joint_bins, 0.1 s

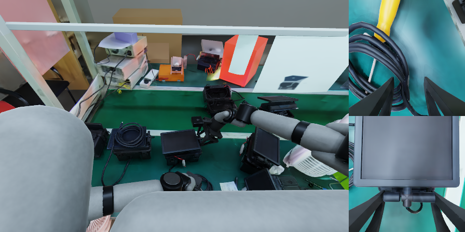R joints -32 38 -51 -89 -5 14 -60, 485 -72 127, -8 49 -87, 99 14 -1, 59. L joints -12 38 -75 -113 -58 33 -59, 274 -17 34, -1 -19 -98, -82 56 -10, 39. Torso joints 720. Base. Camera 64 59 713, 70 -1 -72, -1 -100 1

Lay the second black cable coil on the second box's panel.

128 128 128 128 128 128 128 51 128 128 128 128 128 128 128 103 128 128 128 128
